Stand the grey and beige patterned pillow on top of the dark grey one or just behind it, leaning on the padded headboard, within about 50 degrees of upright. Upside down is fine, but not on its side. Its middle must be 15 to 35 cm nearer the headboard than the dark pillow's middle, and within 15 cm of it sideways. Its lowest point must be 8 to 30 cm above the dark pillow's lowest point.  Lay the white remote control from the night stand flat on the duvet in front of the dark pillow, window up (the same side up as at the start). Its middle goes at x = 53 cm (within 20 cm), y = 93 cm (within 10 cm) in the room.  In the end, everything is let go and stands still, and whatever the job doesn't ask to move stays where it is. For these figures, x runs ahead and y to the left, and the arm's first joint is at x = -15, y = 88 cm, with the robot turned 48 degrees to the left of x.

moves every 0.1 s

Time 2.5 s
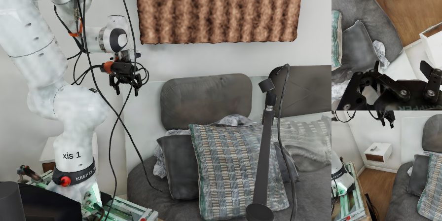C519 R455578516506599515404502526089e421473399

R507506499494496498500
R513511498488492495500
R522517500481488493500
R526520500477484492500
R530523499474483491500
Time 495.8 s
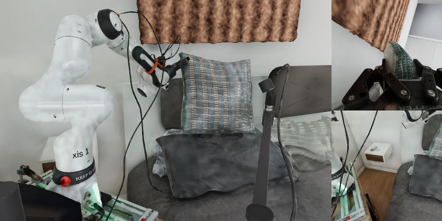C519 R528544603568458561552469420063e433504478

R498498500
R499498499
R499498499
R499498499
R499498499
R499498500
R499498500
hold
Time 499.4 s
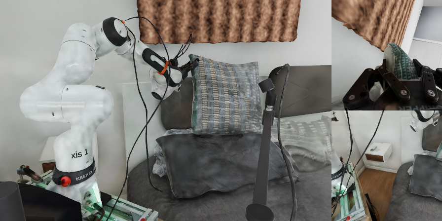C519 R542546605561456565557467424061e438513484

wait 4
R499499501
R498497502
R498496503
R497494504501501500490
R496494505
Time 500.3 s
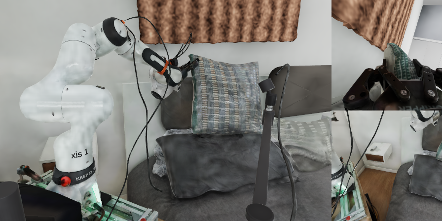C519 R542546606562456565557468424061e438513484

R494494506
R495496505e493504503
R496495504e493504503
R497496504
R498496502
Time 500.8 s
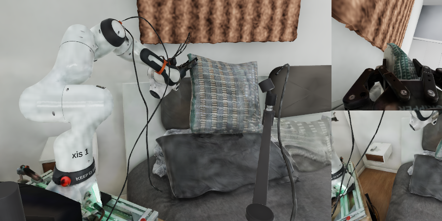C519 R540545608562456565557468424061e436514484

R500496501
R499496501
R499496501
R499496501
R499497501
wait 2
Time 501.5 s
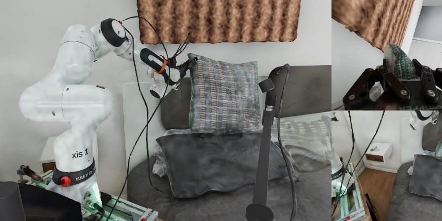C519 R540544608562456565556468424060e437514485

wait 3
R502499500
R504499500
R507499501501499500490
R508500502
R509502502500498500490
R509503502
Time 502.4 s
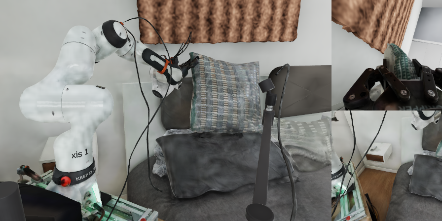C519 R543543608561454565557468424060e438516485

R509503502500498501490
R509504502
R507504502e499509505
R507504502500498501490e498510505
R506504502
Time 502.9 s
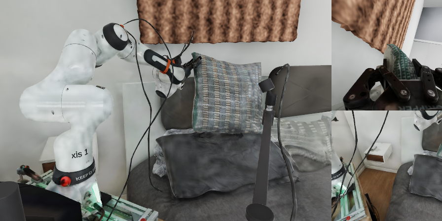C519 R546544610560454566558468425059e439519487

R506504500
R507503499
R504503500
R502503501
R502503500
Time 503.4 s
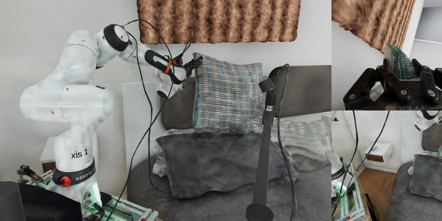C519 R547544610559454566558469425059e440520487

R502503500
R502503500
R502503500
R502503500
R501502499
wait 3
R499499500
R499497501
R498496502
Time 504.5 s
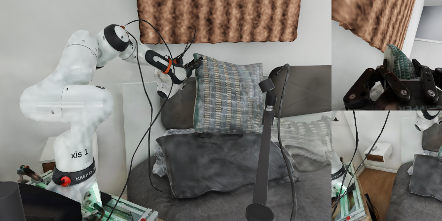C519 R548544610560455566559469426059e440520487

R497494503
R496493505501500499490
R495493506e496504503
R495494505
R496495505
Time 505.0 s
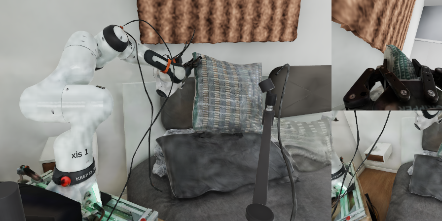C519 R546543612560455566559469426058e439521488

R497495503
R499496501
R499496501
R499496501
R499496501
R499497500
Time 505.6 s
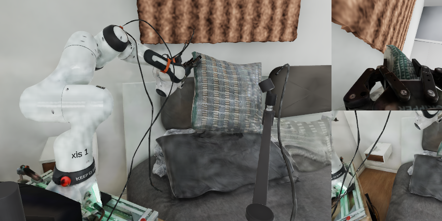C519 R546543612560454566559469425058e439521488

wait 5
R498501500
R497502499501499499490
R495503498
R494504498500498499490
R491506498499498499490
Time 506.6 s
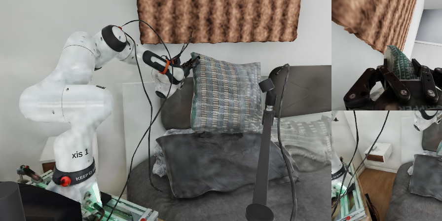C519 R544544611558452566559468426057e437521488

R490507497500498498490
R489508496500498498490
R489508496500497498490
R490508496500497498490e489504503
R491507497500498498490e488505503
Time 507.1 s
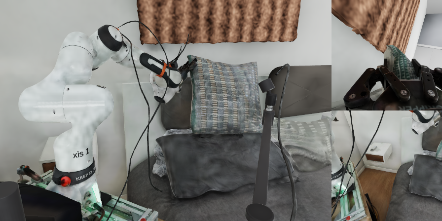C519 R538547609553450568560466428057e433521488

R493506498
R495504498500499499490
R497504497
R496505498499498499490
R496505498
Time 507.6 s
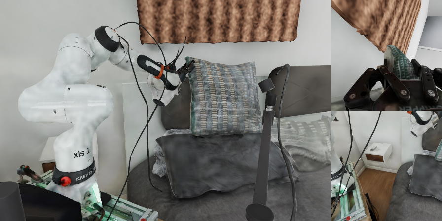C519 R536549608551449569560464429057e430522489

R497504498
R497504499500499499490e493506503
R497504499e493507503
R498503499
hold
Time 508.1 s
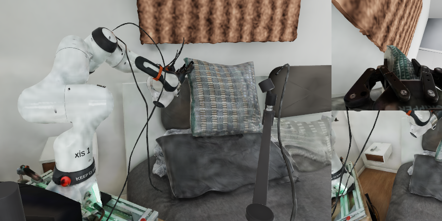C519 R534551608549448570560463430057e428524490

hold
hold
hold
R501501500500500501514
hold
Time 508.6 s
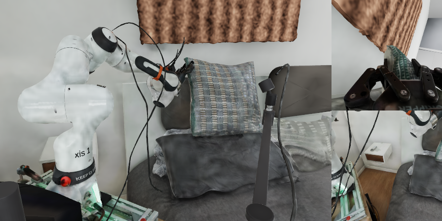C519 R534550608550448570561464430060e428524490

hold
R501501500499500500494
R501501500499500500488
R501500499500500500492
hold
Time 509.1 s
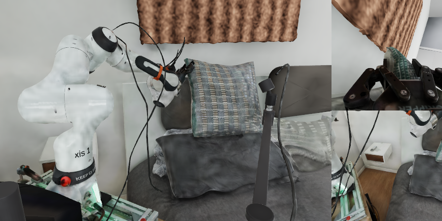C519 R535551608550449570561463430059e428524489

hold
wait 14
R500500500500500500507
R500500500500500500507
hold
hold
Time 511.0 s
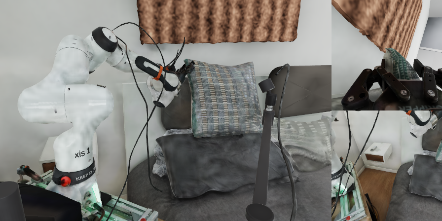C519 R534550608550448570561464430066e428524489

hold
hold
hold
hold
hold
hold
hold
hold
hold
hold
hold
hold
hold
hold
hold
R500500500500500500507
R500500501500500500507
R500500501500500500505
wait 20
R500500500500500500507
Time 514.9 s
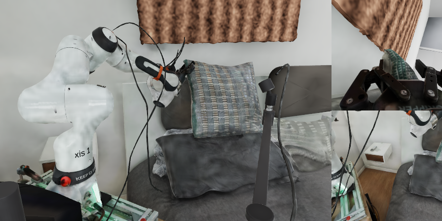C519 R535550608550449570561463430074e428524489

R500500499500500500507
hold
hold
hold
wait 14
R500500500500500500509
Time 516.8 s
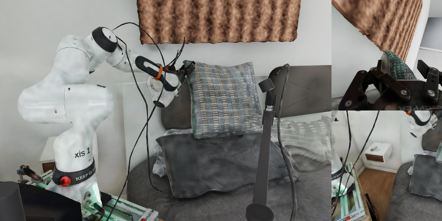C519 R534551608550449570561463430081e428524489

R500500501500500500509
R500500501500500500506
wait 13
R500501500
R499501501
R498501502
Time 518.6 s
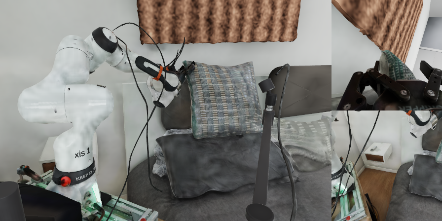C519 R534551608549449570561463430089e428524490

R498500502
R499501501
R499501501
hold
hold
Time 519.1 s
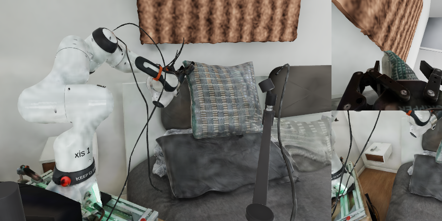C519 R534551609550449570561463430089e428524489

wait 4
R493500498
R486499496
R475498491
R469496488
R460496483
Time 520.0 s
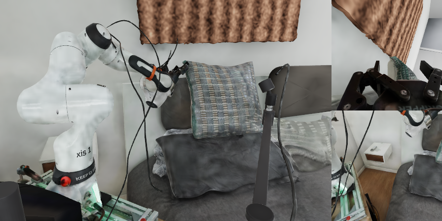C519 R523551606549449570561463430089e421519486

R453497480
R446500473502503505500
R443502469505506509500
R440504469507510514500
R442508469509512518500
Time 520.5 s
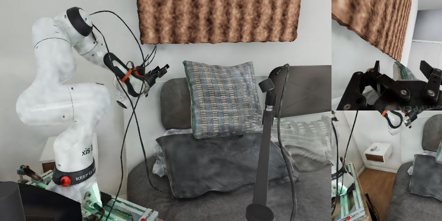C519 R494552592564453560559480422089e407504475

R447510472509514520500
R451510474510514520500
R456512477510514520500
R456512480510514520500
R457512482510513521500
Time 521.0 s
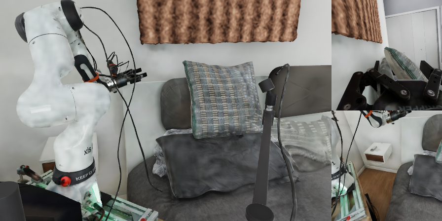C519 R469558579591476534539515409089e401497465

R458512483510513521500
R459513484510514521500
R459514485509514521500
R458516487509514521500
R459516487510514520500
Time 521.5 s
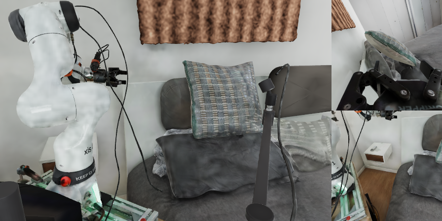C519 R446566571599512510504540409089e399497463

R458517489510514520500
R457518490510513520500
R457518491510514520500
R458519491510514521500
R456521492510514521500
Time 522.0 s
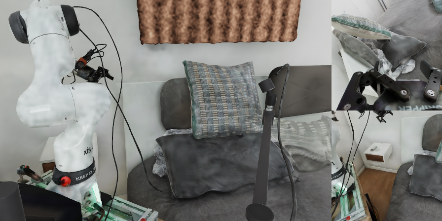C519 R425575565589546493468550419089e398498465

R455521492510513520500
R454523493510513520500
R453524494510513521500
R453526495510513521493
R452527496510513521493
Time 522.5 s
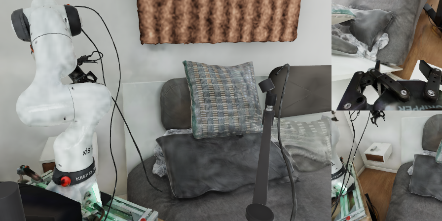C519 R397590562557581486428540443084e400498465

R449532496510513521492
R448534496510513521500
R448538497509512520495
R448540499509512519500
R451543501508511516495
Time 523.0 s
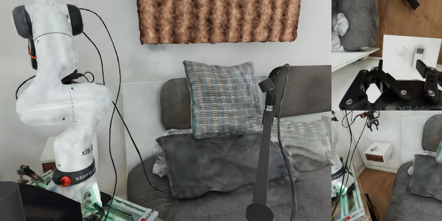C519 R368609561520598492407516467075e401497465

R453546502508509515500
R456550504506507512500
R460551505505506510500
R468548506503504506500
R474544507502502504500
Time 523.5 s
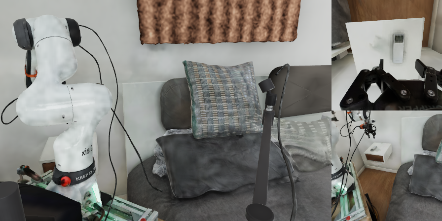C519 R348635562501600500402501479072e395508472

R482537505
R486532505
R492523503
R495517503
R498508501
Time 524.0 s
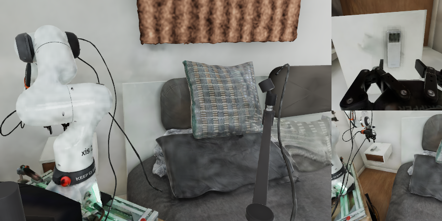C519 R342648564500600500402499479072e391518476

R499502500
hold
hold
hold
hold
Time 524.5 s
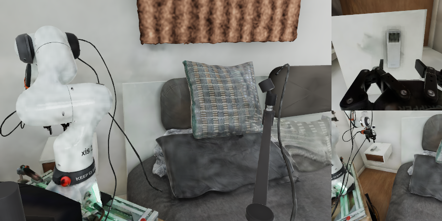C519 R342649564500600500402500479072e391519477

hold
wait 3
R501514501
R501527501
R501535503500499500500
R500529504
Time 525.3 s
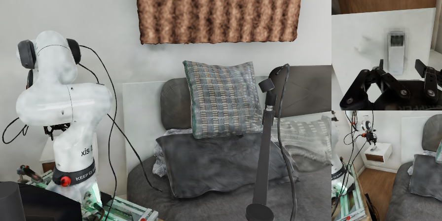C519 R343659564500600499402500479072e390525479

R499514503500498500500
R499513502
R499515501
R499514502
R499510503
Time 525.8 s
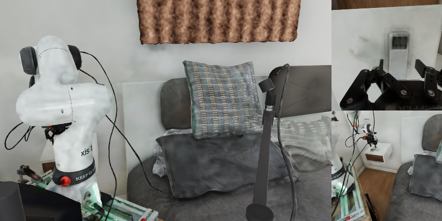C519 R343666564500600499403500477072e390530481

R499507502
R500510501
R500507501
R499505502
R499506501
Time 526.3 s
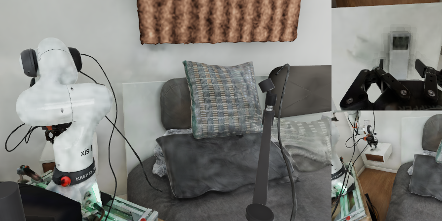C519 R343669564500600499403500477072e390533482

R499509501
R499509502
R499504502
hold
hold
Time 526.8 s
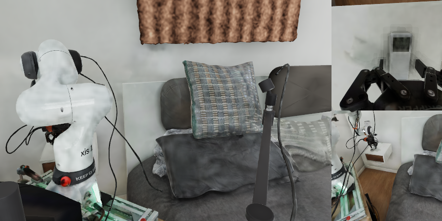C519 R343671564500600499403500477072e390535482

hold
R500501501500500500460
R500501501500500500460
R500501500500500500460
R500500500500500500460
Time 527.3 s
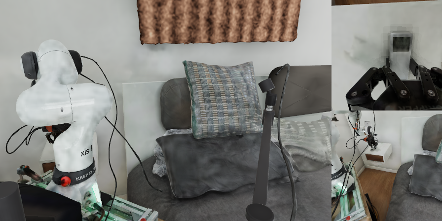C519 R343671565500600499403500477045e390535482

R500500500500500500460
R500500500500500500460
R500500500500500500460
R500500500500500500460
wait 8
R501491500
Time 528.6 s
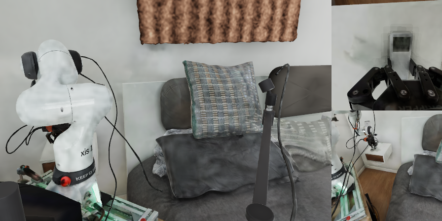C519 R343671565500600499403500477042e390534482

R501482499
R506470496
R511465492
R521464487
R527465484
